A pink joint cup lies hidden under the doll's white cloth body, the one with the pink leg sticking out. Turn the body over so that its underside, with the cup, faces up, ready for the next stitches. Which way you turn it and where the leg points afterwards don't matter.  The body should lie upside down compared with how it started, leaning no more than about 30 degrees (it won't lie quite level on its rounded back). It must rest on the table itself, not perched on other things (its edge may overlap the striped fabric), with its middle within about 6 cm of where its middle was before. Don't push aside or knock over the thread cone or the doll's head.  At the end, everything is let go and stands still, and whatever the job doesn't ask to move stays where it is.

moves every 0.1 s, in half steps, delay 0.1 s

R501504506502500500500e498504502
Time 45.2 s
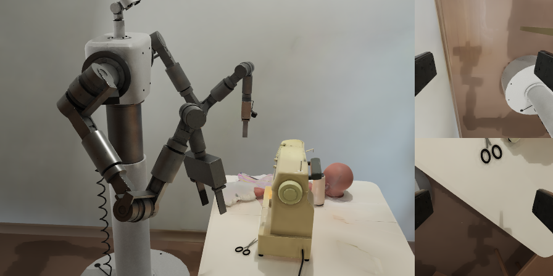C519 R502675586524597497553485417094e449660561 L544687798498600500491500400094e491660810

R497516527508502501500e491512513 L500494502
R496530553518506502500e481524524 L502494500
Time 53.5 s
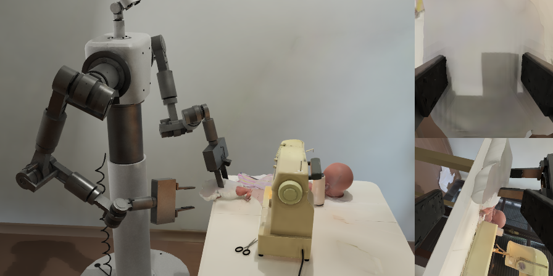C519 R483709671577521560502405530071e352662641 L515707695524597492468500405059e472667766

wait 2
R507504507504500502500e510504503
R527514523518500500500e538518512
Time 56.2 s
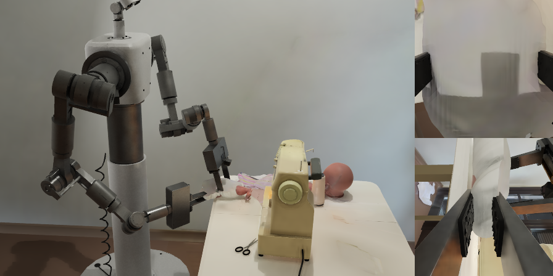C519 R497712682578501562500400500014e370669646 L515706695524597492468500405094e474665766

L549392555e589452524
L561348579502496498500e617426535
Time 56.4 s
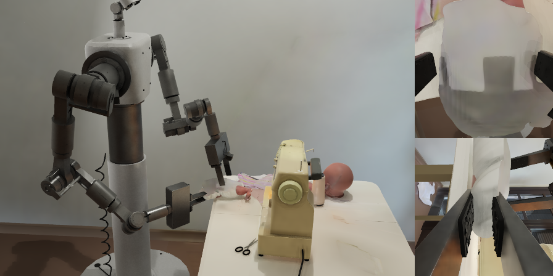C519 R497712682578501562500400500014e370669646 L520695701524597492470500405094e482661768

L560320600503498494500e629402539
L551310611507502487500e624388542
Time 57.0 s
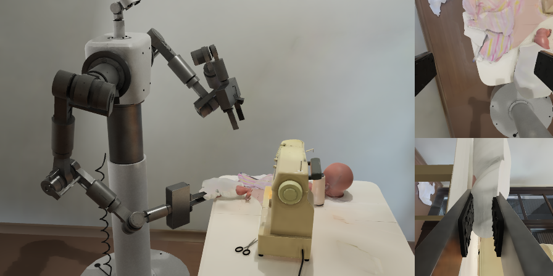C519 R497712682578501562500400500014e370669646 L532648730535594498469510405094e511634778

L503494506
hold
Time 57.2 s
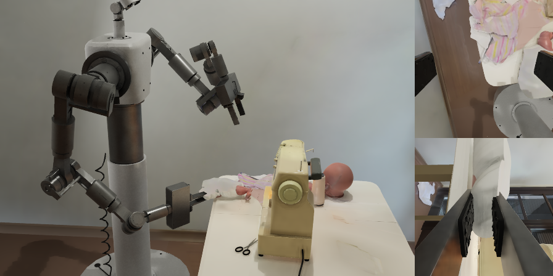C519 R497712682578501562500400500014e370669646 L532647731535593499469510405094e512632779

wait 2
R500490500
R500482500
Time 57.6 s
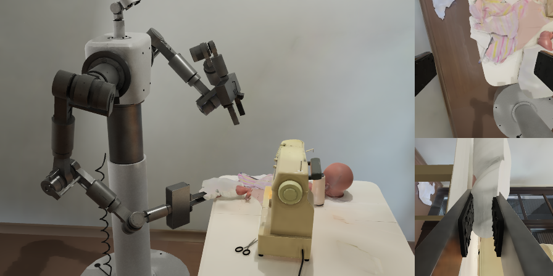C519 R497711682578501562500400501014e370669646 L532647731535593499469510405094e512632779

R500476500487502489490
R502474500473502479490e477502478
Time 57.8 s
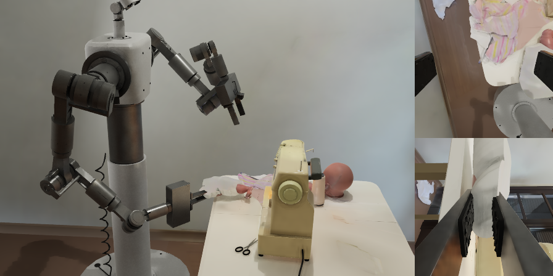C519 R497709682579501561497400505014e368668646 L532647731535593499469510405094e512632779

R502474500471500477490e474506469
R500476498471500477490
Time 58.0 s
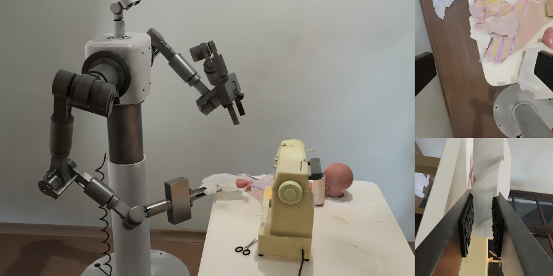C519 R497707682579500561490401513014e367668645 L532647731535593499469510405094e512632779

R504476498471502477490
R504476498471502479490
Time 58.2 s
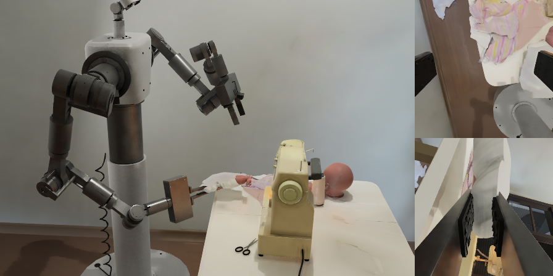C519 R498704682579500561480406527014e365668644 L532647731535593499469510405094e512632779

R506476497469502477490e485504476
R506476497469502477490e484508468
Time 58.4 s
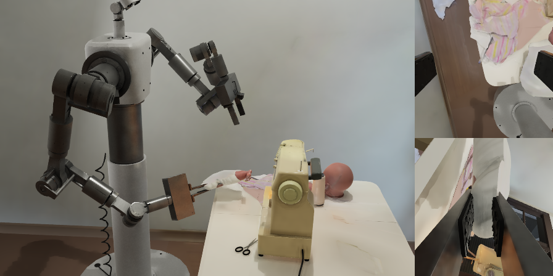C519 R498701682580500560472412537014e364668642 L532647731535593499469510405094e512632779

R506478495471500479490
R507478495471500477490
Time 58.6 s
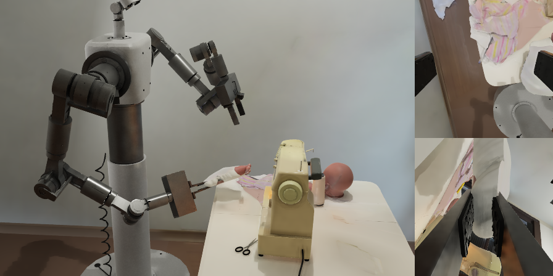C519 R499699681580501560467417545014e363669640 L532647731535593499469510405094e512632779

R509480495469502477490
R509480495469502477490e496506480
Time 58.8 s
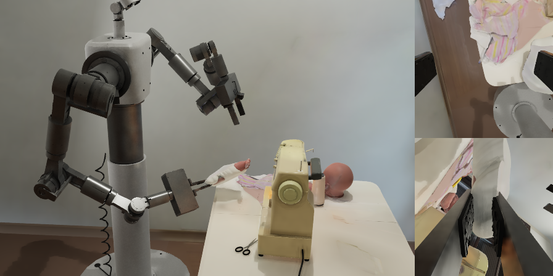C519 R500696680580501560459428556014e362669640 L532647731535593499469510405094e512632779

R509480495471500477490e497510472
R509484495471500479490
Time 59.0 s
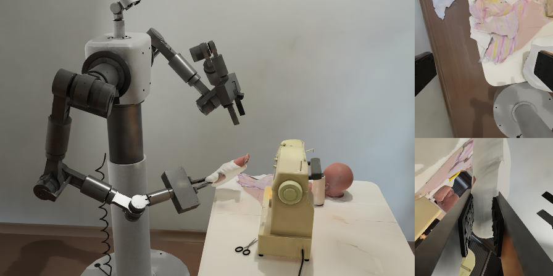C519 R500694680580501560453439563014e362669638 L532647731535593499469510405094e512632779

R511484495469502479490
R510484497469502477490
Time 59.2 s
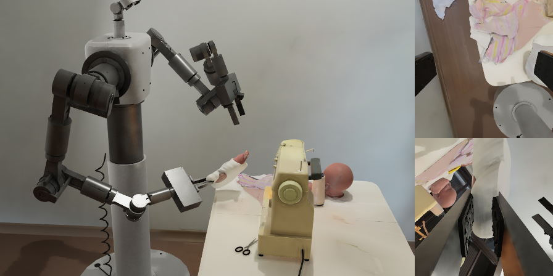C519 R502693679581501559449450571014e362670637 L532647731535593499469510405094e512632779

R511488495471502477490e502508480
R511488495471502479490e503510473
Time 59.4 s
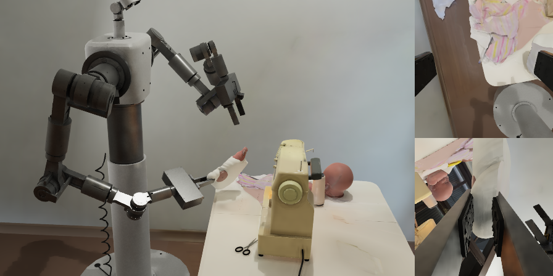C519 R503691680581500559446463575014e362670636 L532647731535593499469510405094e512632779

R511490493469500479490
R511492493469500477490
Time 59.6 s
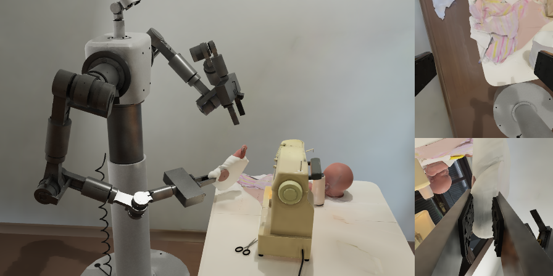C519 R504690678582501558444473579014e363671634 L532647731535593499469510405094e512632779

R511494495469502477490
R511496495469502479490
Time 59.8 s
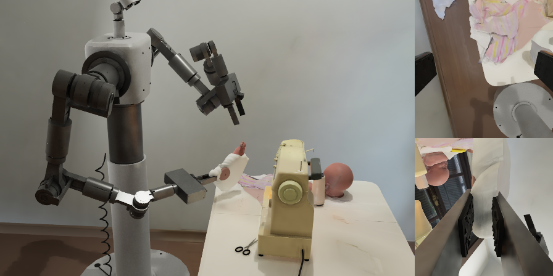C519 R505689678582501558442491581014e364672634 L532647731535593499469510405094e512632779

R511498495469500479490e506508485
R511498495469500479490e508510483
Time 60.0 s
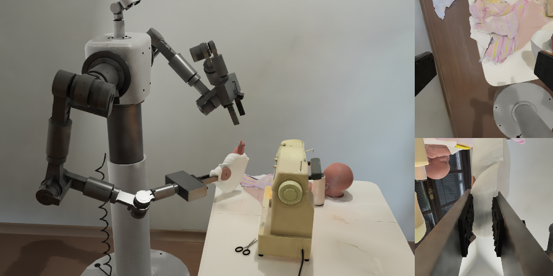C519 R506689678582501558442505582014e364672633 L532647731535593499469510405094e512632779

R511500495469502479490
R511500495469502477490
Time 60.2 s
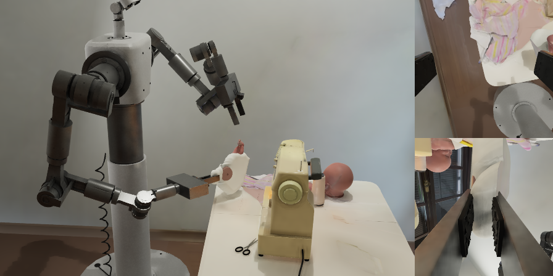C519 R508689677582502557444520580014e365673632 L532647731535593499469510405094e512632779

R511502495471502479490
R511504495471502479490
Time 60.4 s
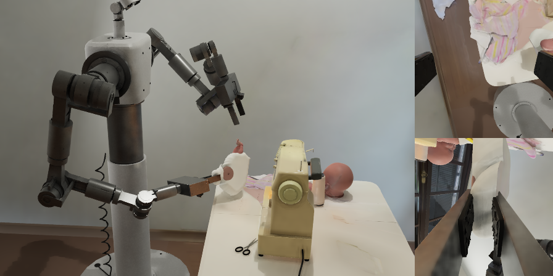C519 R509689676582501557447534577014e366673633 L532647731535593499469510405094e512632779

R509506495469500479490e509508487
R509508495469500479490e508508485
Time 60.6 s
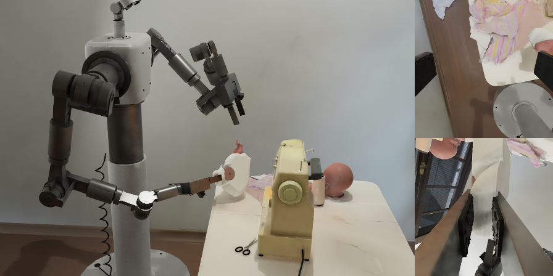C519 R510690676583501556450546573014e367674632 L532647731535593499469510405094e512632779

R509510495469502479490
R510510497469502479490
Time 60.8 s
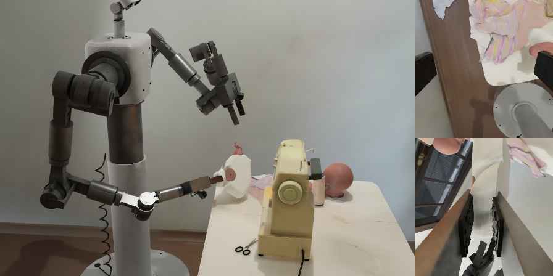C519 R511691675583501556455559567014e368674631 L532647731535593499469510405094e512632779

R508512497469500479490
R506514495469500479490
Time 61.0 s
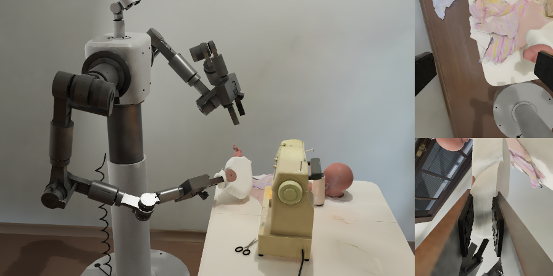C519 R511692675583501556460570559014e369674632 L532647731535593499469510405094e512632779

R506514497471502479490
R506514497471502479490
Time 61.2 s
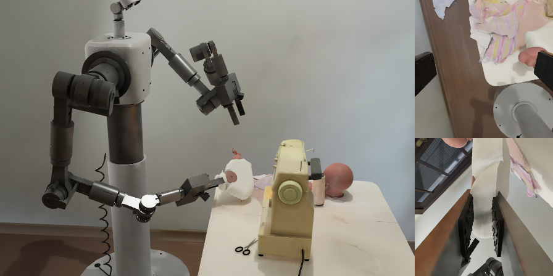C519 R512694675583501555466580550014e370674633 L532647731535593499469510405094e512632779

R504516498470502481490e505504491
R504518498470502481490e505504489
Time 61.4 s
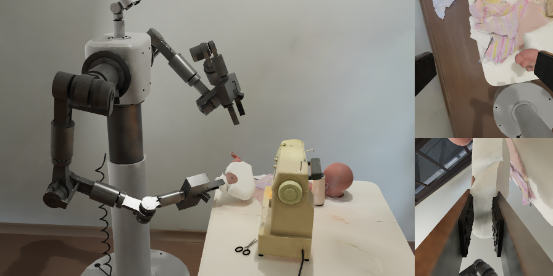C519 R513696675584501554473587541014e370674633 L532647731535593499469510405094e512632779

R502518500469500479490
R502518500469500479490
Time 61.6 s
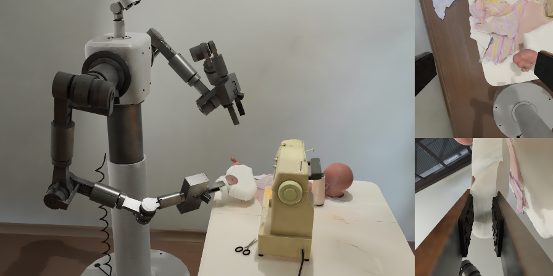C519 R512698675584501555480593529014e371675633 L532647731535593499469510405094e512632779

R502518500470502481490
R502520500470502481490
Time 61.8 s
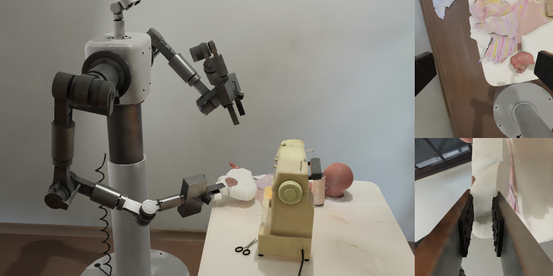C519 R513700675584501554487597518014e371675634 L532647731535593499469510405094e512632779

R500520500469502479490
R500520500469502479490
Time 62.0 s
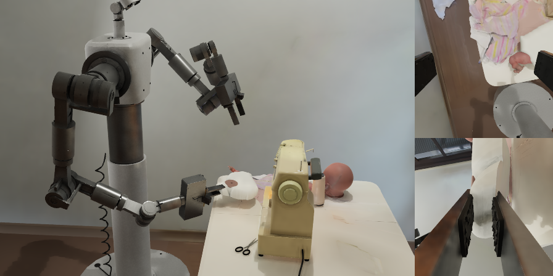C519 R513702675585501553495600506014e372674635 L532647731535593499469510405094e512632779

R500516500485500490490e503506490
R500514500e502508480
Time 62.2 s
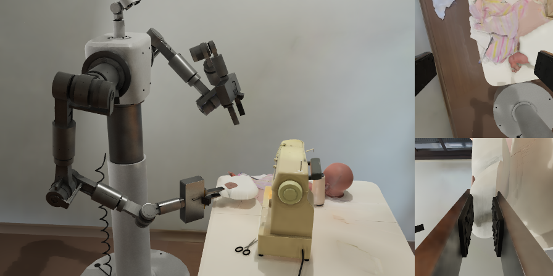C519 R513704675585501553499600499014e372675635 L532647731535593499469510405094e512632779

R500512498500500500527
R500510500500500500527
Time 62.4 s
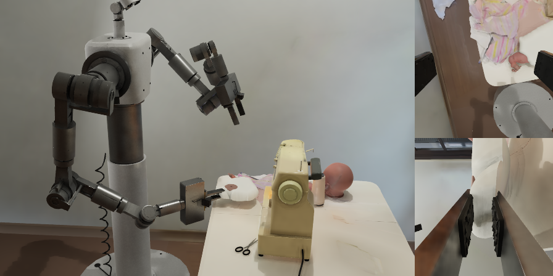C519 R513705674585501553500600499020e373675634 L532647731535593499469510405094e512632779

R498510498500500500514
R493512495
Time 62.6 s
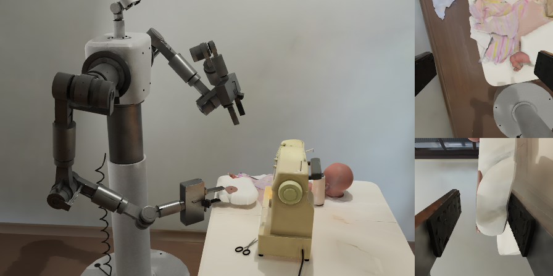C519 R513706675585501553500600499040e373675634 L532647731535593499469510405094e512632779

R485508490
R478502486e479500478
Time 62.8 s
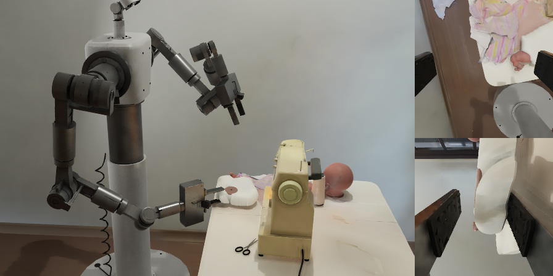C519 R512707674585500553500600500040e372675633 L532647731535593499469510405094e512632779

R476502485e475498477
R483502488
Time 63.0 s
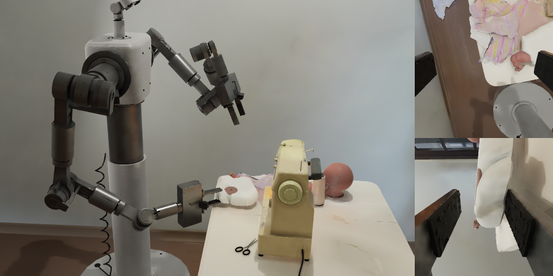C519 R510707673585500553500600500040e371675632 L532647731535593499469510405094e512632779

R481500490
R476500487
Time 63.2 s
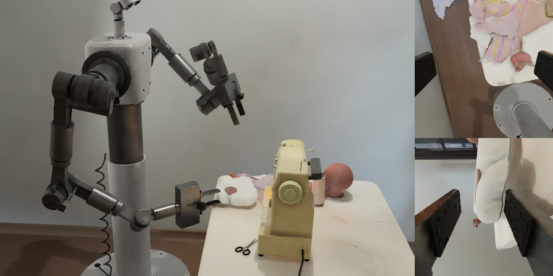C519 R507707671585500553500600499040e368675630 L532647731535593499469510405094e512632779

R476502485
R483502488
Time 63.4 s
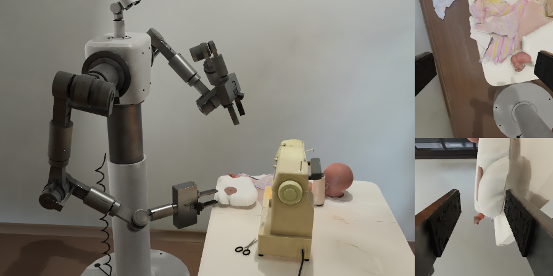C519 R505707670585500553500600500040e367674630 L532647731535593499469510405094e512632779

R485492490
R485484490
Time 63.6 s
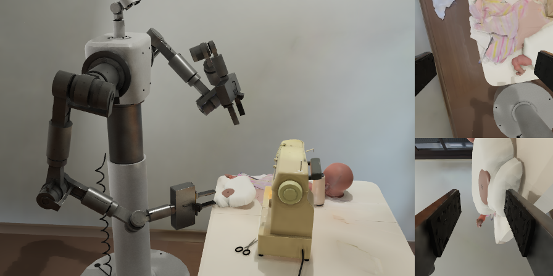C519 R503706669585500553500600499040e365673629 L532647731535593499469510405094e512632779

R483482490
R483482490
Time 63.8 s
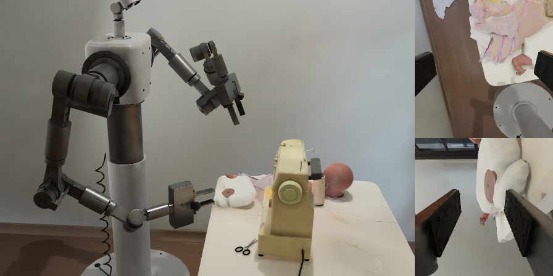C519 R502704667585500553500600500040e363673628 L532647731535593499469510405094e512632779

R487480491500500500530
R491476495500500500530
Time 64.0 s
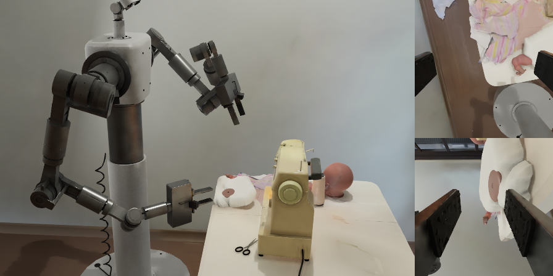C519 R500701666585500553500600500057e361672627 L532647731535593499469510405094e512632779

R491474495500500500512
R491474495
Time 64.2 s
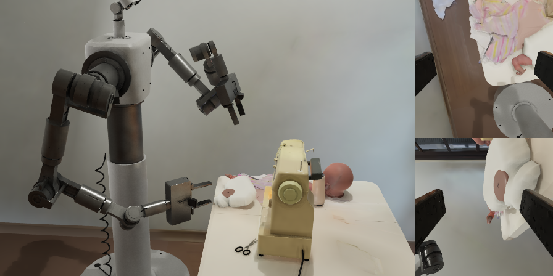C519 R500699666585500553500600500070e359671626 L532647731535593499469510405094e512632779

R491476495
R494486497
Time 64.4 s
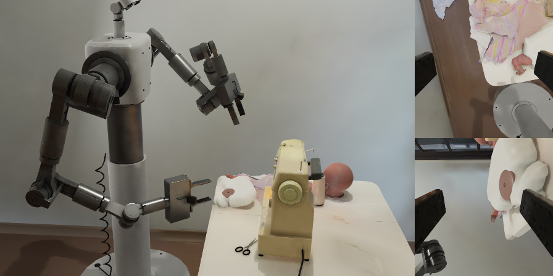C519 R499696665585500553500600500070e357671626 L532647731535593499469510405094e512632779

R498496500
hold
